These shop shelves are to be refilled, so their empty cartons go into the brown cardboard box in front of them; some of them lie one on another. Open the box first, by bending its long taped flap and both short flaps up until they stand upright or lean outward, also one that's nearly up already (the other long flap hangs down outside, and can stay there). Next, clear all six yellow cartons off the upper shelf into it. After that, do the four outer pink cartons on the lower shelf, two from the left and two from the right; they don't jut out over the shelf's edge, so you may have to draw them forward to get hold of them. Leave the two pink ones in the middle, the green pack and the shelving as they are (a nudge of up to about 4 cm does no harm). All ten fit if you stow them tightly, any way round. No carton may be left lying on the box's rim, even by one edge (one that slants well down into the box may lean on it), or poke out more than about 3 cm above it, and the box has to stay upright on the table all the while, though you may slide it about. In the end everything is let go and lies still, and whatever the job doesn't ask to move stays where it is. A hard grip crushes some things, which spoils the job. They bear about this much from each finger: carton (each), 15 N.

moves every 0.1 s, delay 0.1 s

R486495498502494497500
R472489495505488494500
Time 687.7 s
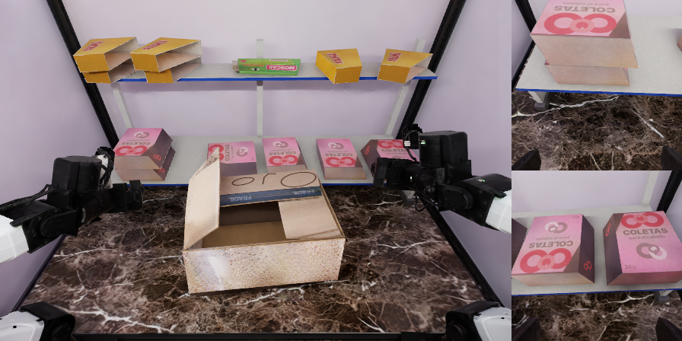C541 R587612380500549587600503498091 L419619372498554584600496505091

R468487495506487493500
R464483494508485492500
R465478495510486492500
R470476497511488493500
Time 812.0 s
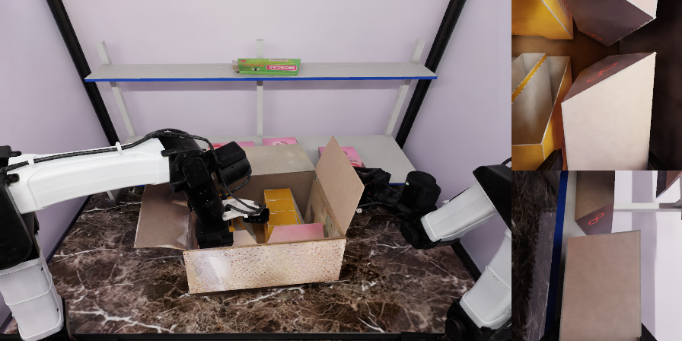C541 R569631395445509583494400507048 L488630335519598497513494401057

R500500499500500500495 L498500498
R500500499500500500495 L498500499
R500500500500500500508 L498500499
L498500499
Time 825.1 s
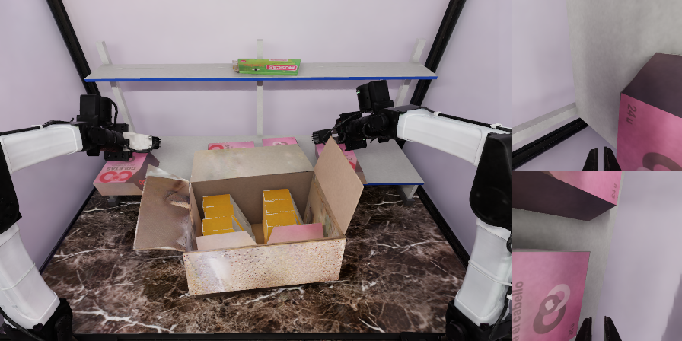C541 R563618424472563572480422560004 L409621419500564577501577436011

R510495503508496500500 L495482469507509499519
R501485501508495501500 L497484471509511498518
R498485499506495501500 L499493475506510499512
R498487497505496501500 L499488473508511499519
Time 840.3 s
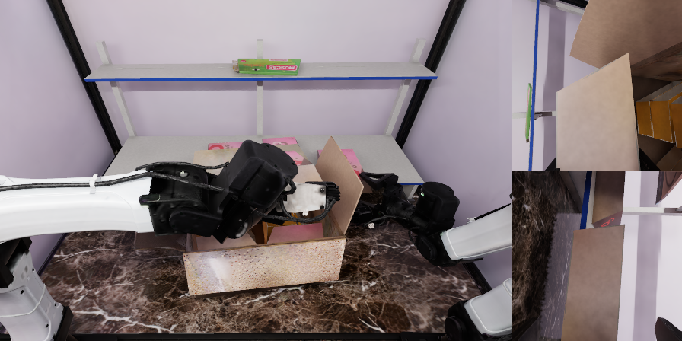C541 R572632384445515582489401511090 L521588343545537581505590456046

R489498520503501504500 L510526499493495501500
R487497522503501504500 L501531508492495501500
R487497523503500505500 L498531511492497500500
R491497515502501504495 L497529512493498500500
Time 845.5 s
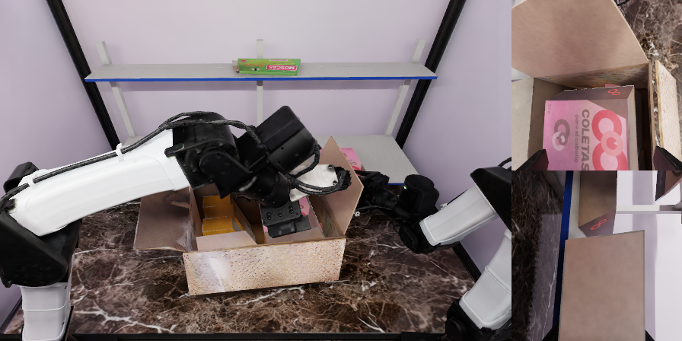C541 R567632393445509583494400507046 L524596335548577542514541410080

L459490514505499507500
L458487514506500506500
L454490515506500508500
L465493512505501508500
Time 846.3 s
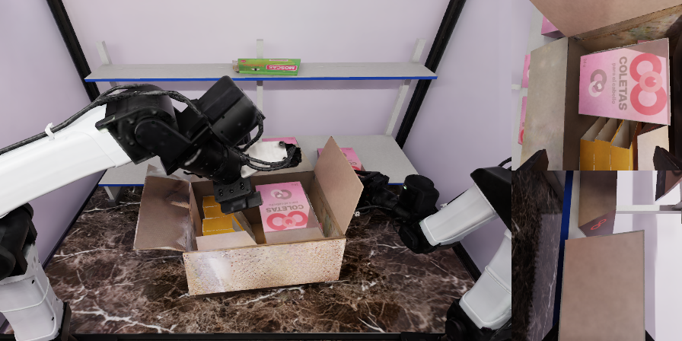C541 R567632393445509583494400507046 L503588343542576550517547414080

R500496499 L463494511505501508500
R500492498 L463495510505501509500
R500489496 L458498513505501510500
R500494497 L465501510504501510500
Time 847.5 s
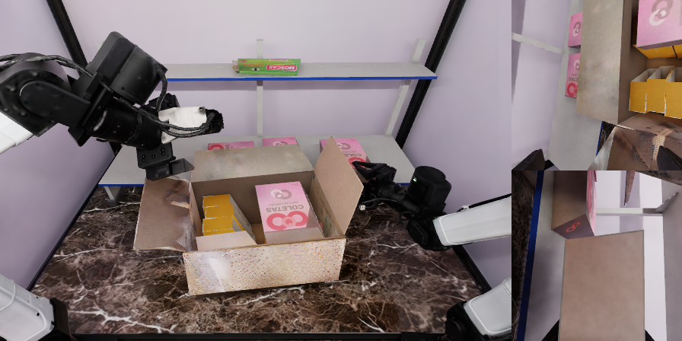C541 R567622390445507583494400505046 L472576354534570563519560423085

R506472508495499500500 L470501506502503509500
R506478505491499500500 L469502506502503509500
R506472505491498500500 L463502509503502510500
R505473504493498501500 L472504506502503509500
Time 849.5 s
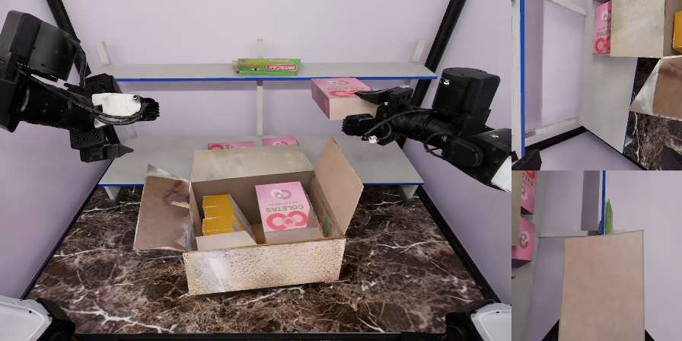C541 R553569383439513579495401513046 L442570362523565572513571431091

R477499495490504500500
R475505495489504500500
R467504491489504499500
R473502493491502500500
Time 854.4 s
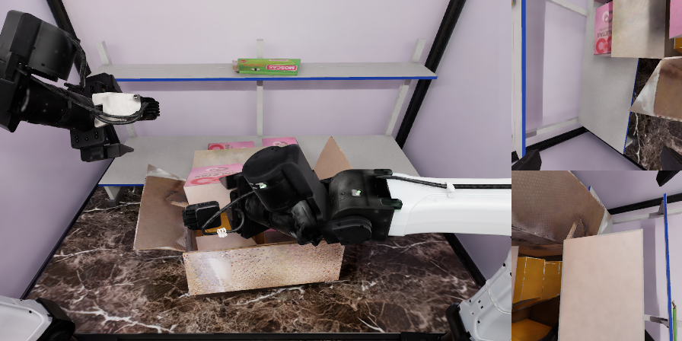C541 R486592338436541565489411545046 L442570363523565572513572432091

R495524511493502503500
R498523512494501503500
R499525512495501503500
R499530509496500501500
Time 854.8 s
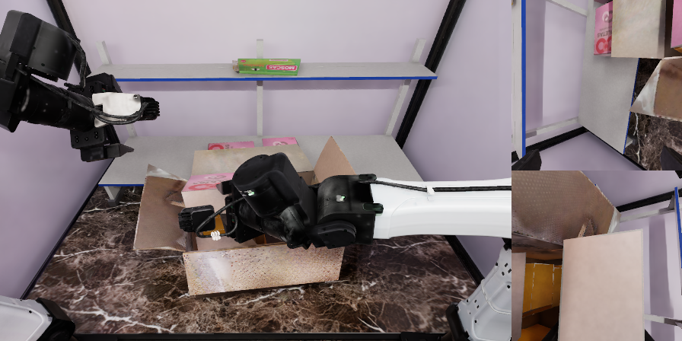C541 R484597339437543565491413549046 L442570363523565572513572432091

R498531506497499501500
R499523504498499501534
R500515505499499502534
R500509504499499502523
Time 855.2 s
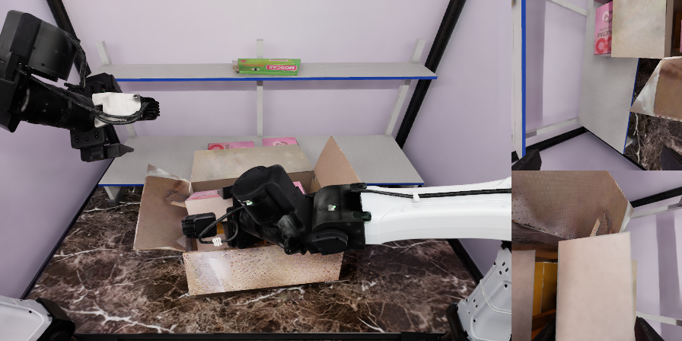C541 R484603340437544564491414551067 L442570363523565572513572432091

R500509504
R502510504
R502511504
R502510503
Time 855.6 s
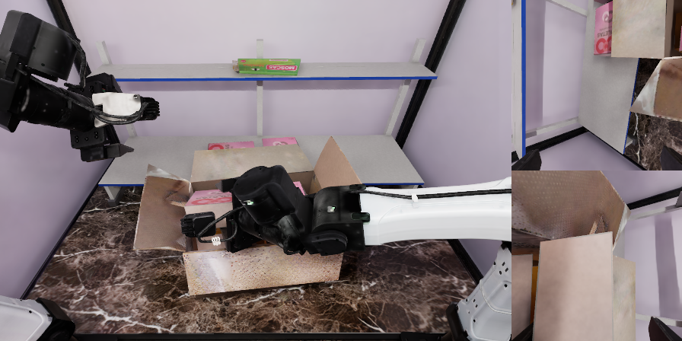C541 R484604341436543564493414551080 L442570363523565572513572432091

R501510503491499498500
R500509502483499498500
R500512503476499497500
R500513501472499496500
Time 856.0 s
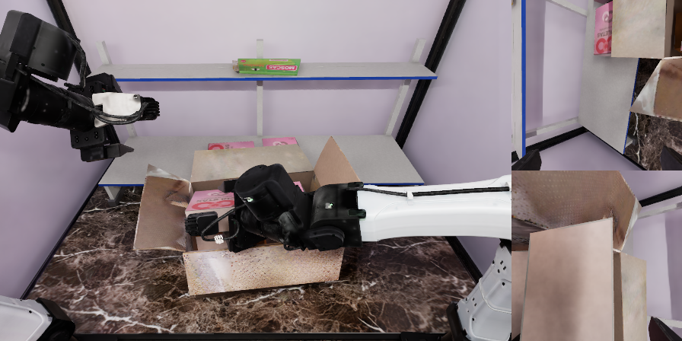C541 R484607342436547561492417556080 L442570363523565572513572432091

R501518495470499495500
R503523490469498494500
R504526485468498493500
R505526483468498493500
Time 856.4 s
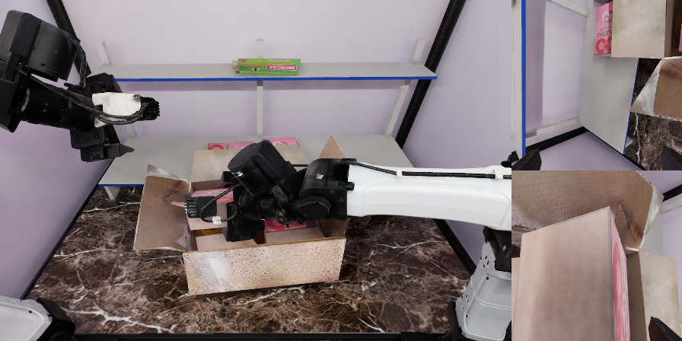C541 R483610344437563545492436576080 L442570363523565572513572432091

R506508478476498494500
R507491473484498495500
R508478469490498496500
R508472468494499497500
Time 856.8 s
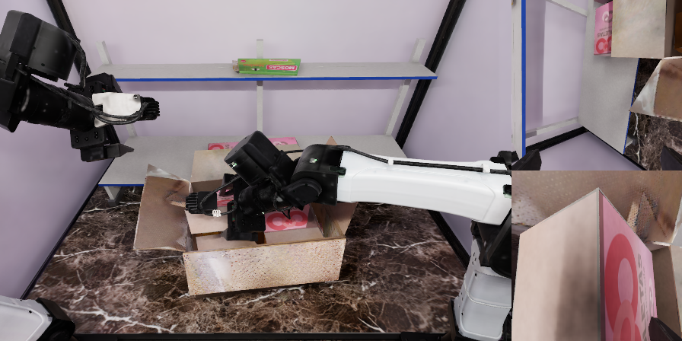C541 R484612341439572532490453588080 L442570363523565572513572432091

R508470466496499497500
R509467466497499497500
R524463481504497496500
R540460496511496495500
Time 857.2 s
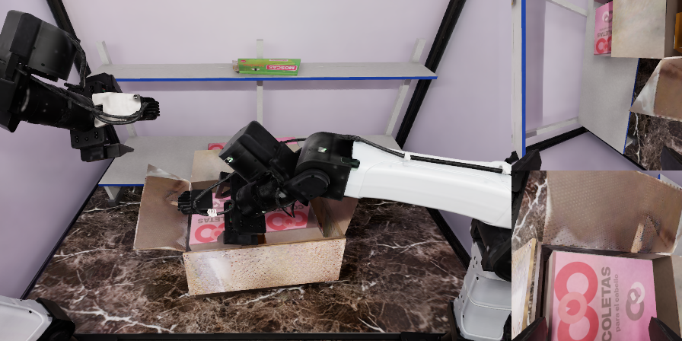C541 R483604332438574528488457589080 L442570363523565572513572432091

R554460506517495493500
R561455510520493493500
R564456514522492492507
R563463515523492491507
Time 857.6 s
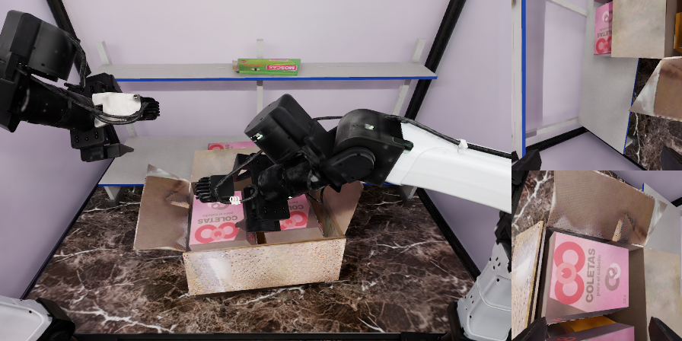C541 R494592333437570534484446583081 L442570363523565572513572432091

R561470513523491489508
R560472512523491488505
R544481507517493489500
R529491503511495491500
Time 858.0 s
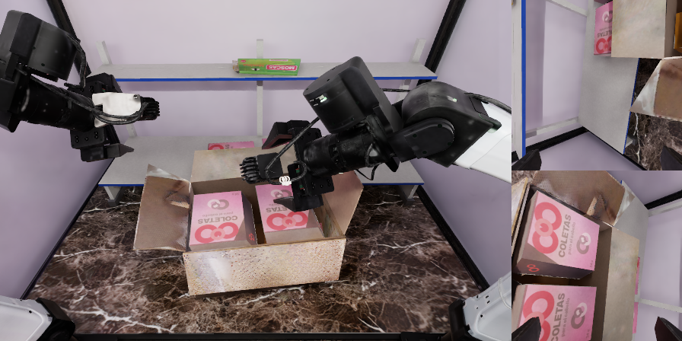C541 R510580338436564544478431569090 L442570363523565572513572432091

R515502499506497492500
R509508498503498492500
R509507499502499493500
R509506498501499494500
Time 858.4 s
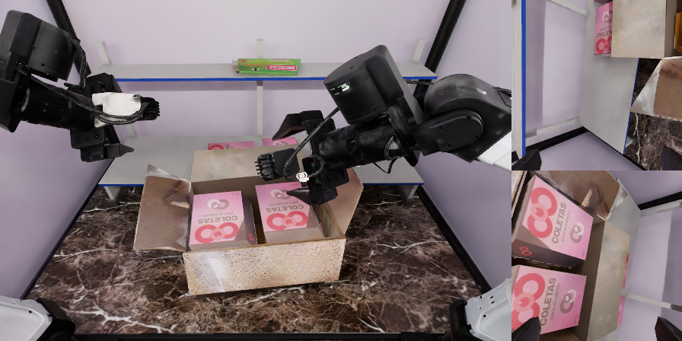C541 R513578339437563546474427563090 L442570363523565572513572432091

R508505498501500495500
R505503499501500497500
R503500499
R501499499
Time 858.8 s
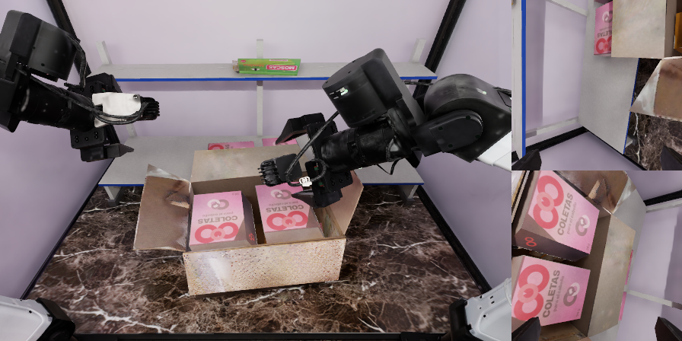C541 R515579339440565546470428563090 L442570363523565572513572432091

R501498498
R500498499
R500498499
R500498499
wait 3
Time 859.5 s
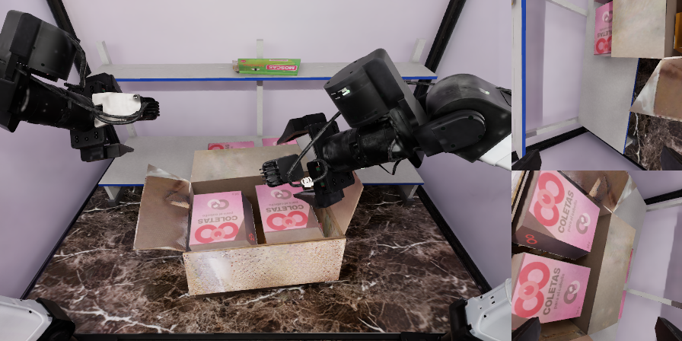C541 R516579339440565546470428562090 L442570363523565572513572432091

hold
hold
hold
hold
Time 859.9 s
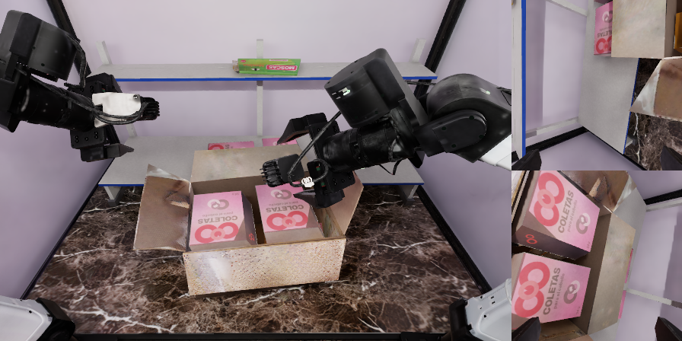C541 R516579339440565547470428562090 L442570363523565572513572432091

hold
hold
hold
hold
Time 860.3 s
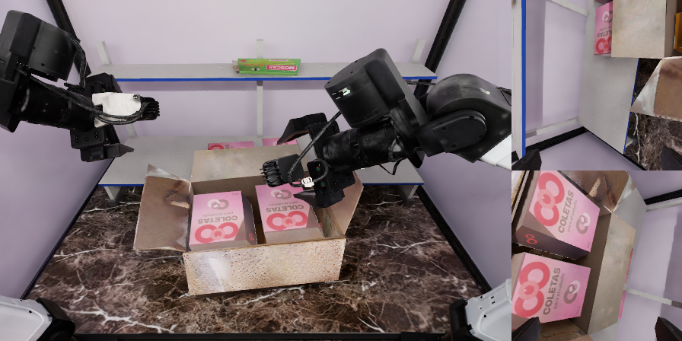C541 R516579339440565546470428562090 L442570363523565572513572432091

hold
hold
hold
hold
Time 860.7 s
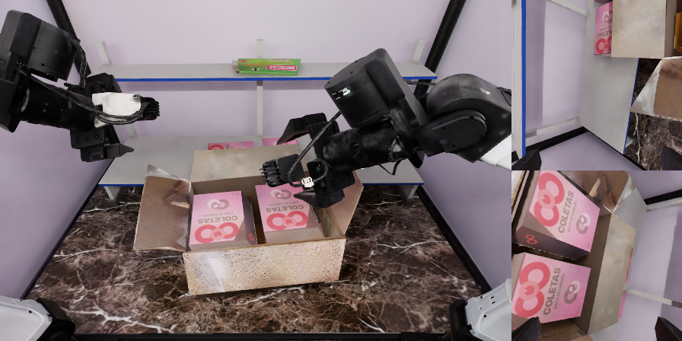C541 R516579339440565546470428562090 L442570363523565572513572432091

done
